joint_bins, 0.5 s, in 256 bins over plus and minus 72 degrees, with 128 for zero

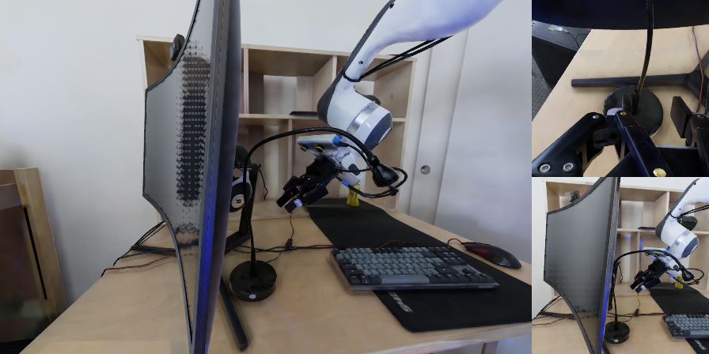R joints 14 25 -7 -111 62 109 44, 543 266 197, -21 79 -57, 97 25 0, 42. Camera 125 382 342, 97 -15 -17, -16 -99 0

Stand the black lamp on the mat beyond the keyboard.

132 139 136 130 142 134 121 120
